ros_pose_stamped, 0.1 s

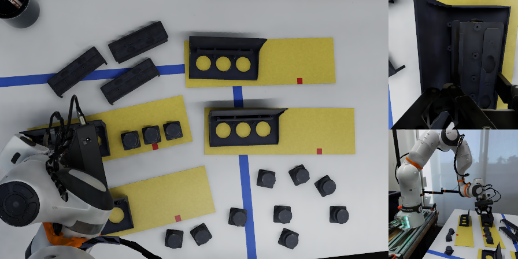R 487 310 45, 25 2 -97, -97 -5 -25, 49. Camera 458 72 966, 5 -7 -100, -11 -99 6
pose: {position: {x: 0.4868, y: 0.3101, z: 0.0454}, orientation: {x: -0.719, y: 0.683, z: -0.087, w: 0.094}}
gripper: {position: 0.0492}

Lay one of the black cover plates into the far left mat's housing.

pose: {position: {x: 0.4858, y: 0.3103, z: 0.0492}, orientation: {x: -0.720, y: 0.682, z: -0.088, w: 0.093}}
gripper: {position: 0.0098}
